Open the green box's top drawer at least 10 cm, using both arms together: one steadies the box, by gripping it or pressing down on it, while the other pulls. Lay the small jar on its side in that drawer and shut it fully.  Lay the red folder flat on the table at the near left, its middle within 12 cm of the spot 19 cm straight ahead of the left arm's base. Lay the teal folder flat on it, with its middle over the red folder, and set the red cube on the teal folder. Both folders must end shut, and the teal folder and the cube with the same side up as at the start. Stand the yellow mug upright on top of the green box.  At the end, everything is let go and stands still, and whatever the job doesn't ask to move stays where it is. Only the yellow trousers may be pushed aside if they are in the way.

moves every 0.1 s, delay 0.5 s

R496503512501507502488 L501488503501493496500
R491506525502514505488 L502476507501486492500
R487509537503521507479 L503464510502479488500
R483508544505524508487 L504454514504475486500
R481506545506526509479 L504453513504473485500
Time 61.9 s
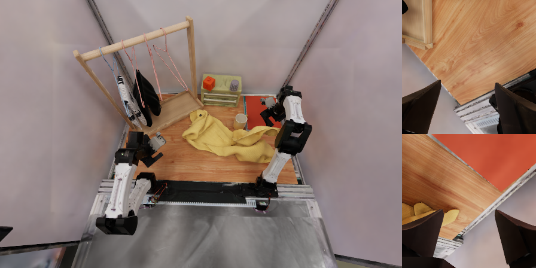C559 R606702392495598519583494555088 L422698342509585552563535431087

R481504545507528510487 L504455510504472484500
R481503546508528511479 L505457509503472484500
R481504547508529511487 L505457508503472483500
R480506547507528511479 L504457508503471483500
R479507548506527511487 L504456508503471483500
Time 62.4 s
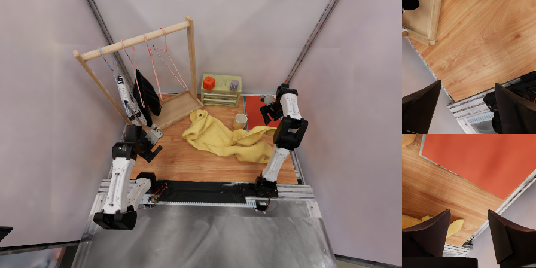C559 R604707400494598519591498540063 L423690345508584553576529442087

R475511546505525511480 L504457508503471484500
R471512543505524511488 L504457508503471484500
R466515538503521511485 L503469504503478488500
R461517537503518511493 L502481500502486492500
R467514530503513509495 L501492496501492495500
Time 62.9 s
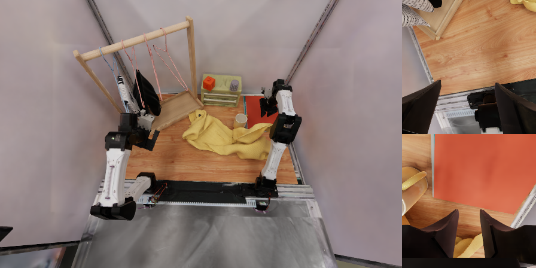C559 R599710415493596528599504510033 L425674350506582557594515469087

R467514527502511508500 L501492496502496497500
R466520526501509508500 L501491498503497498500
R466525524500507508500 L501490500504498499500
R500500500500500500500 L500500500500500500500
R500500500 L500500500500500500500
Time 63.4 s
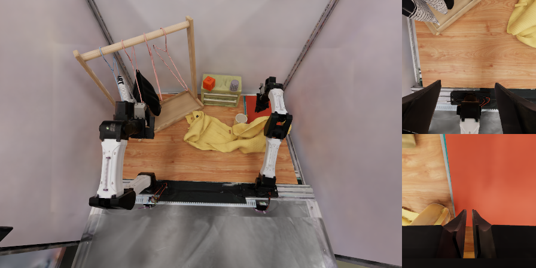C559 R590715429491594533598514486011 L425665353502581558600502494087

R505508491497498499500
R504505494
R504498500
R502495502
R502495502
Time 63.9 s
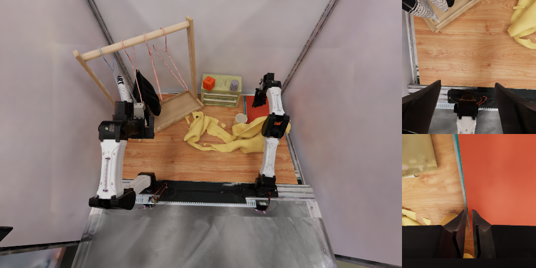C559 R586711436491591541596519479011 L426664352501581558600500497087

R502487501507498499500 L513508506502502496500
R501478499512498498500 L525515512504504492500
R500467499517498498500 L536521518506505488500
R501455508521498498500 L530515519507503489500
R500443517526498497500 L532511524510502487500
R498444518527498497500 L536510527512503486500
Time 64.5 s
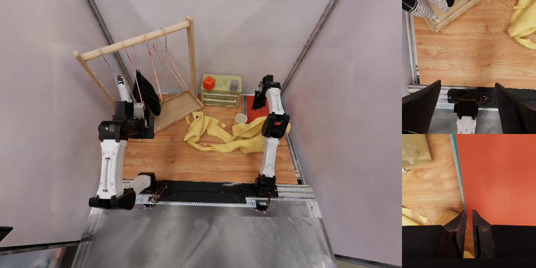C559 R586714433490593537596518479011 L426664352502581558600500497087

R496451511525498497500 L542514529513504484500
R496460510520499498500 L536509525511504486500
R493457513522499496514 L536507527512503485500
R489455515523499495514 L538506529512503484500
R484455511523500494511 L544511530513504483500
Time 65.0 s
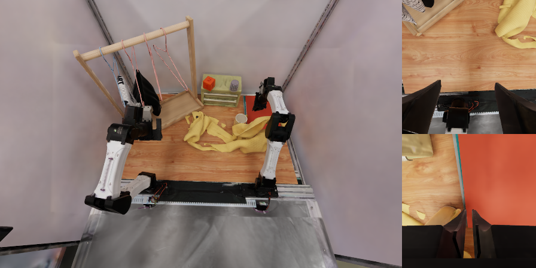C559 R586710429492589545597518482011 L435671355512580559599491492087

R486457512520500495500 L536506525511503486500
R485453514522502494521 L536503528511502484500
R484454515523503493521 L537501531512500482500
R482456512523504492515 L540506533511500481500
R476454513524505492522 L543509535509499480500
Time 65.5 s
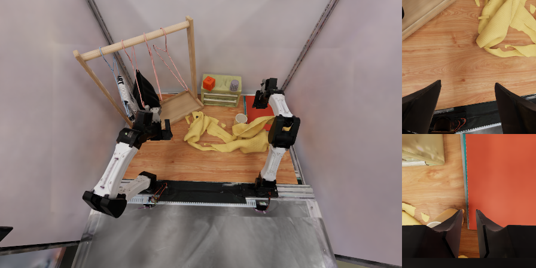C559 R584703428493580559597518487024 L447679361525573564597479487087

R474451516525506492521 L544505538510498479500
R478453516524507493516 L540500537510497479500
R477457517523507494507 L539498539510494478500
R477460518523508494506 L537496541509492477500
R480464516521508495505 L533494538509492479500
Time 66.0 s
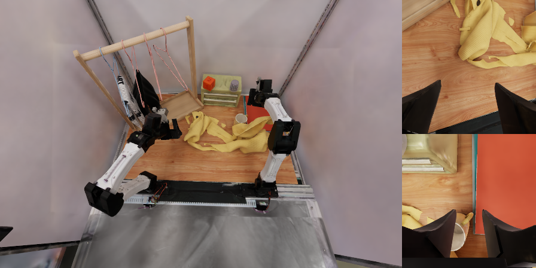C559 R576695429498570572599511492048 L459686368536564568592465484087

R477466517520509496505 L531495539508490478500
R475468518519509497500 L530494541508489477500
R479471518518509498500 L527493538507489479500
R475478520517509498500 L528495538507489479500
R473485522516509498500 L529494538507488478500
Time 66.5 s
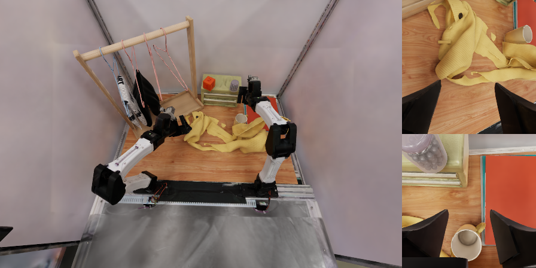C559 R565688432506556583600502492071 L472691379544553572584448488087

R476489521513509498500 L526491535508489479500
R483487517511507500500 L526491538507488478500
R494478514511506502500 L526486542508487477500
R502473512511506503500 L525481541509488478500
R503474512510505503500 L526479544510488477495
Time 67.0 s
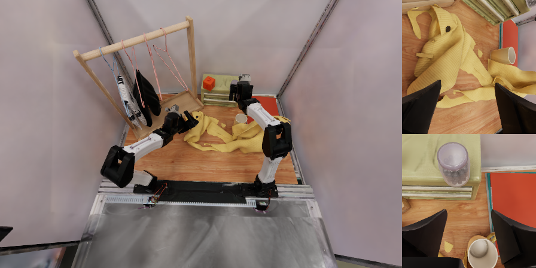C559 R554683436512542590599497488076 L482696391544544578573432497087

R502476510509505503500 L524478545510487477495
R501477510508504503500 L522477544510487478495
R501480509507503503500 L521481545508487478483
R500488506505502502500 L519483545507487478484
R500498502 L517483544507487479488
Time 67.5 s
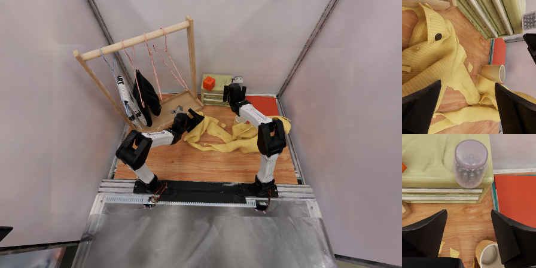C559 R548686438516539591599494486076 L492703402541538583559420507087

R500505500 L516486546507486480484
R500506499 L515488544506486480484
R499507499 L514488543506487481489
R499506499 L509488531505490485500
R500505499 L506488526505491487484
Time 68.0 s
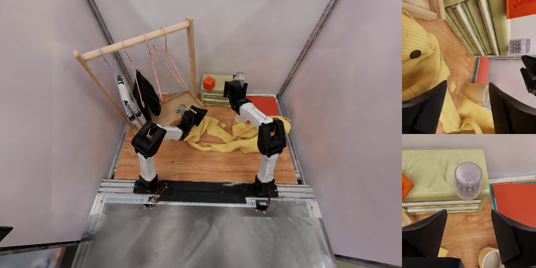C559 R548679441518531593598497482076 L500704417535528589540409513067

R500504499 L505488522505492488484
R500504498 L507488523505493489488
R500503498 L507492520504494491500
R500503499 L506493516503495492500
R500503499 L505493513503496493500
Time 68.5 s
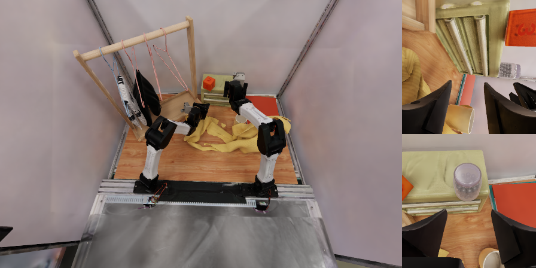C559 R548679441519531593598498481076 L505706431526522594522404517050

R500503499 L505494511503496494500
R500503499 L505497511502496495500
R500503499 L505498511502496496500
R500503499 L504498509502497496500
R500503499 L503499506501498498500
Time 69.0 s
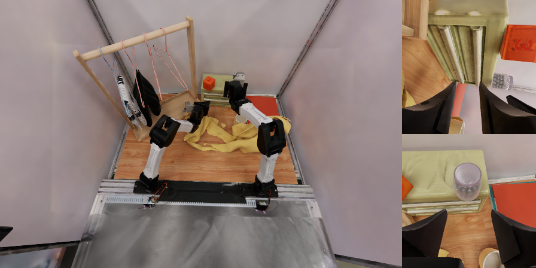C559 R548679441519531593598498481076 L507705438521519596512402516036

R500503499 L502499504
R500502499 L502499503
R500502499 L502499502
L502500502
L501500502
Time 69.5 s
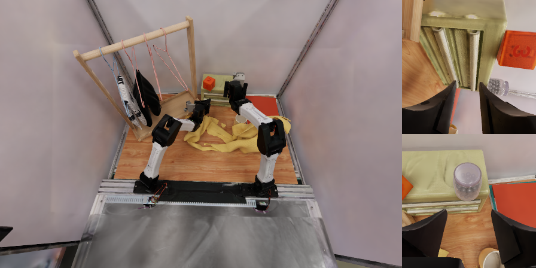C559 R548679441519531593598498481076 L508704442518516597506401515036

L502500501
hold
L501498500
L501497500
L500497501
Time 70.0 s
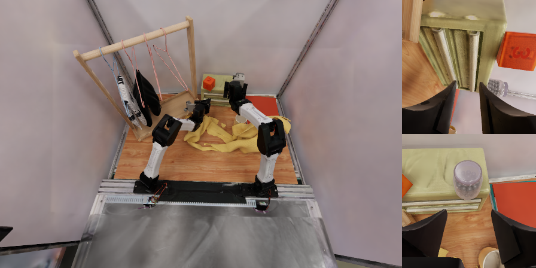C559 R548680441518532593598497482076 L508704443517516597505401516036

L499498501
hold
hold
hold
R502501511498500501500 L501499510502499499500
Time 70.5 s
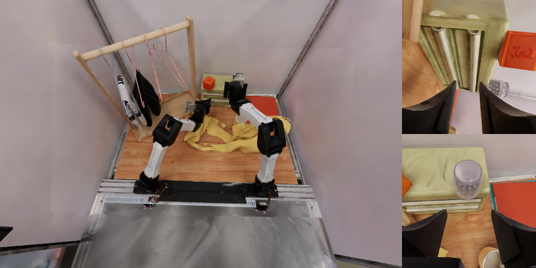C559 R548680441518532593598497482076 L509704443517516597505401516036

R504503522496500501500 L503500520503499499500
R506504532495500501500 L504500528503498499500
R508503537495500502500 L503502531503498500500
R507503532496500502500 L500503526
R505502528497500502500 L496505523
R502499517 L492507515499498503500
R501498515 L493508512499499503500
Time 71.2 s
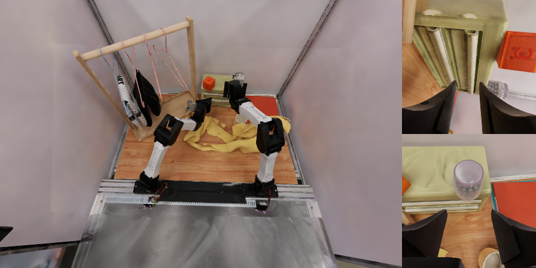C559 R548682444518534592598497482076 L511704446517514598503401513036

R501497514 L494508510499499503500
R502495517 L495508511499500503500
R503494514 L494506509498500503500
R503495512 L494506508498500503500
R503494511 L494506508498500503500
